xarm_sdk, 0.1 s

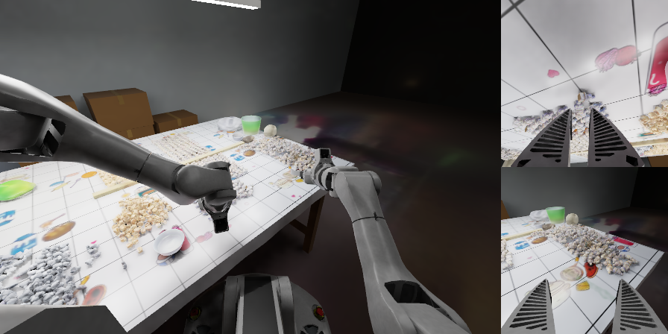R 506 -220 93, 88 2 -47, 1 -100 -2, 119. L 327 159 44, 61 19 -77, -30 95 0, 31. Base. Camera -240 25 558, 86 0 -51, 0 -100 0
right.set_servo_cartesian([505.6, -220.5, 92.9, -177.2, -62.1, -2.0])
right.set_gripper_position(846)
left.set_servo_cartesian([326.6, 158.8, 43.8, 179.7, 40.0, -162.9])
left.set_gripper_position(223)
base.move(0.0, 0.0, 0.0)

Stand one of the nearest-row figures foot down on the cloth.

right.set_servo_cartesian([505.5, -220.5, 92.7, -177.2, -62.1, -2.0])
left.set_servo_cartesian([327.5, 158.8, 43.7, 179.5, 40.0, -163.2])
left.set_gripper_position(229)
base.move(-0.2, -0.2, 0.0)
